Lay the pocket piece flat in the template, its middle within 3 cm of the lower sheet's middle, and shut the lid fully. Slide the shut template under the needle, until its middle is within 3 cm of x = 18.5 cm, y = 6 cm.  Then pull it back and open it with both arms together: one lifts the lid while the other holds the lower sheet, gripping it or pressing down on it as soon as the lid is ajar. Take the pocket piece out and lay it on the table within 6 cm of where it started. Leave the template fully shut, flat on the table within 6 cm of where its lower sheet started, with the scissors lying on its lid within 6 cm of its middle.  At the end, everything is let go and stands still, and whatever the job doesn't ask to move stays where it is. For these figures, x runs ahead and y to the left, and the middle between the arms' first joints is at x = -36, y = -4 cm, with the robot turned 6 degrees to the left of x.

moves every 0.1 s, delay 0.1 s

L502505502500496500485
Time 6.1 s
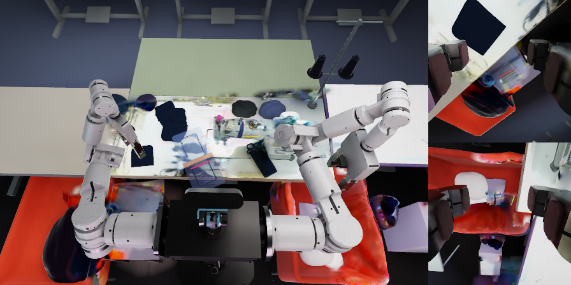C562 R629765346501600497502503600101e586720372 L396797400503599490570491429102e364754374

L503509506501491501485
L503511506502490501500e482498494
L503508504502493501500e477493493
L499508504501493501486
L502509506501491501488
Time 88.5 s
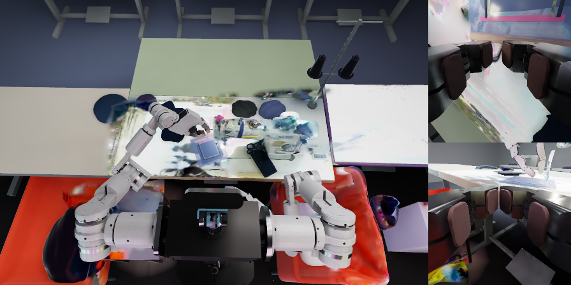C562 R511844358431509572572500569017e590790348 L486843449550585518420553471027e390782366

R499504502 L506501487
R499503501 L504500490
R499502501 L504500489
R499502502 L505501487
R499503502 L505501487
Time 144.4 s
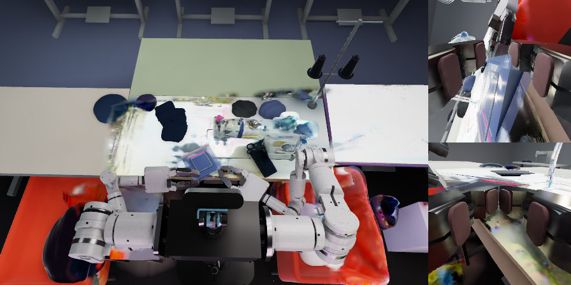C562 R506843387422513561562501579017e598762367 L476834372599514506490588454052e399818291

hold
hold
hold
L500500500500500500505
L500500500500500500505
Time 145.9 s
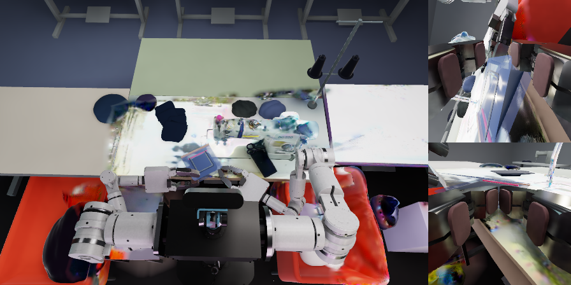C562 R506843387422513561562501579017e598762367 L476834372599514506490588454048e399818291

hold
L500500500500500500505
hold
hold
hold
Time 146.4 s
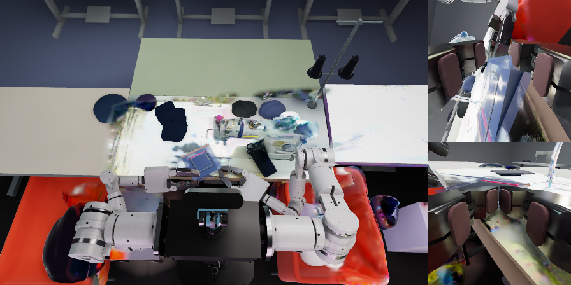C562 R506843387422513561562501579017e598762367 L476834372599514506490588454048e399818291

hold
hold
L500500500500500500506
hold
hold
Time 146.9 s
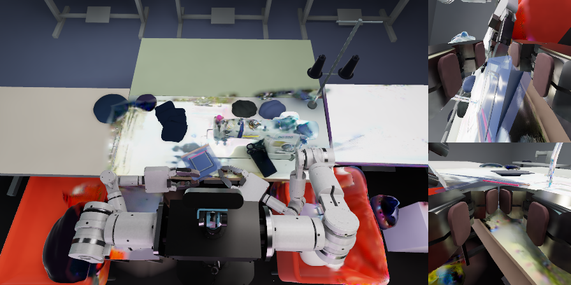C562 R506843387422513561562501579017e598762367 L476834372599514506490588454051e399818291

hold
hold
hold
L500500500500500500505
hold
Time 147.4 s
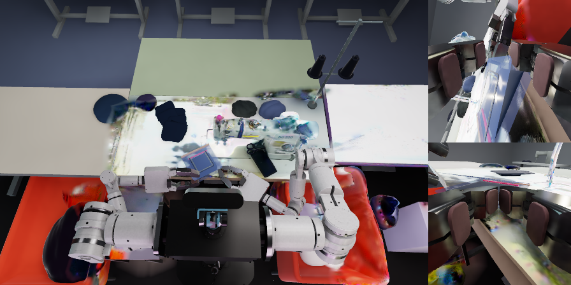C562 R506843387422513561562501579017e598762367 L476834372599514506490588454052e399818291

hold
hold
hold
L500500500500500500505
hold
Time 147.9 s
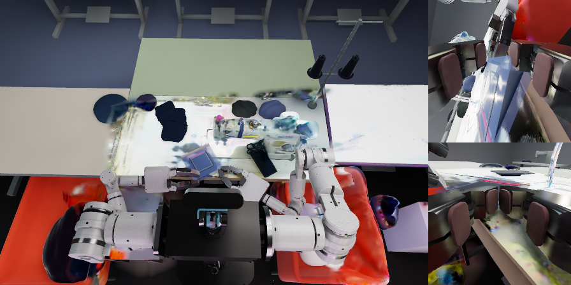C562 R506843387422513561562501579017e598762367 L476834372599514506490588454051e399818290

L500499503504499501500
L499499505508498502500
L499499502506499501500
L500499502505499500496e493500494
L500499504506499501500e491500493
